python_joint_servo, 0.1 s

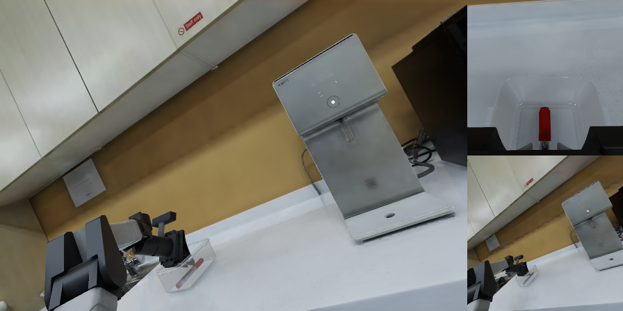R joints 31 137 128 -33 29 24, 557 257 39, 81 -7 -59, -10 -100 -1, 31. Camera -49 -292 267, 93 36 4, 34 -83 -45
arm.servo_j([0.539, 2.393, 2.232, -0.572, 0.498, 0.416])
arm.gripper.move(0.031)

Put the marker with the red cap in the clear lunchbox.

arm.servo_j([0.549, 2.344, 2.317, -0.685, 0.519, 0.409])
